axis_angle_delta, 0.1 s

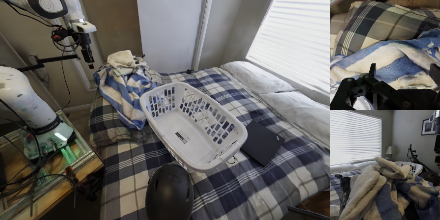R 333 33 430, -1 0 -100, 45 89 -1, 88. Camera 94 -728 732, 55 47 -69, 66 -75 1

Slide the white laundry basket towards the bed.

position: 0.0 -4.2 0.0; rotation: -0.28 -0.24 -0.93 8.0
